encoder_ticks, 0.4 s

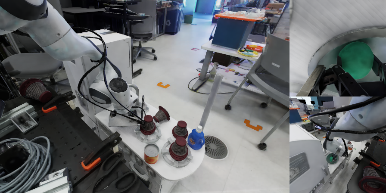R joints 36 93 -21 -71 107 156 -112, 598 167 -25, 25 27 -93, -75 66 -1, 54. Camera 232 -334 595, 59 56 -59, 70 -71 3
2454,3111,1810,1241,3270,3824,778,54

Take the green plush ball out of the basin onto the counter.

2447,2879,1823,967,3298,3801,643,14
